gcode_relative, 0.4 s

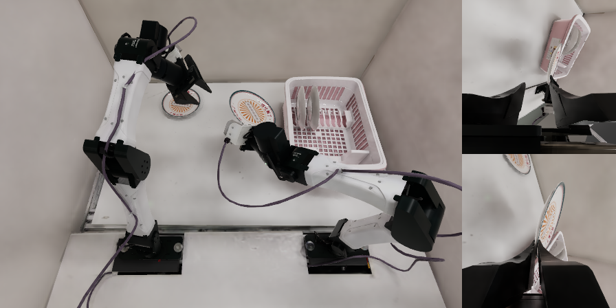R 332 -39 226, 83 37 -41, 53 -31 79, 5. L 403 132 307, 33 -56 -76, 23 -74 64, 58. Camera -104 39 843, 48 0 -88, -1 -100 -1

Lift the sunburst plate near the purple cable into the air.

T1 G91 G1 X6.4 Y-25.7 Z54.5 A5.0 B4.6 C-2.9 S0.0
T2 G91 G1 X27.2 Y51.5 Z-72.6 A-4.1 B-1.7 C11.5 S27.9
